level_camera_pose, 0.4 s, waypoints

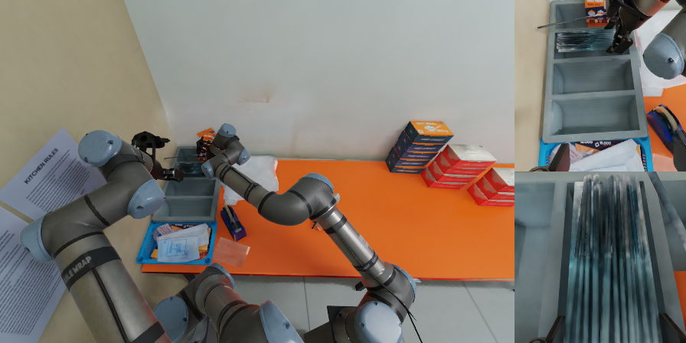R -287 878 786, -50 86 0, 1 0 100, 83. L -305 567 460, 4 89 46, 100 -2 -4, 88. Camera 975, 0 75 66, 100 0 0
R428720446450586500501500600083 L424642365504589546600498496088

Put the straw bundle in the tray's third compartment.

R427720447450586500501500600088
